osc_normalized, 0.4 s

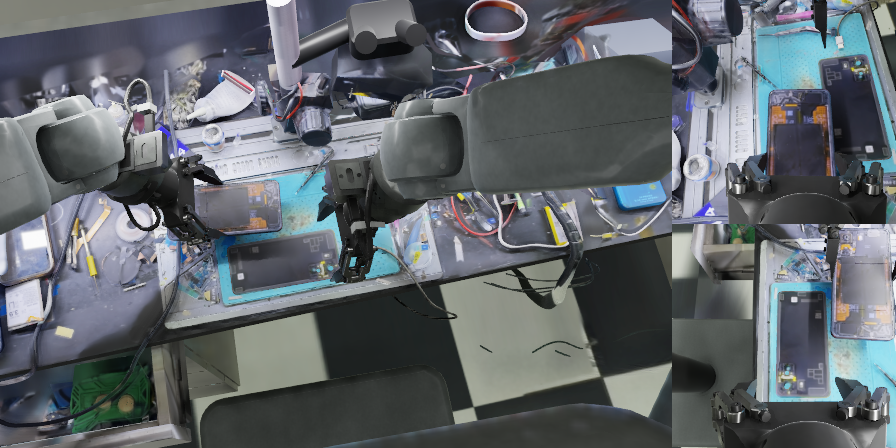R 384 -43 67, -1 35 -94, 100 4 0, 89. L 472 95 57, 4 -42 -90, -100 6 -7, 77. Camera 114 -9 958, 32 -6 -94, -17 -98 0

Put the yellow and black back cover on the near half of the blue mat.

[-0.053, -0.281, 0.116, 0.172, 0.006, -0.005, -1.00, 0.063, -0.373, -0.085, -0.008, 0.031, -0.004, 0.19]
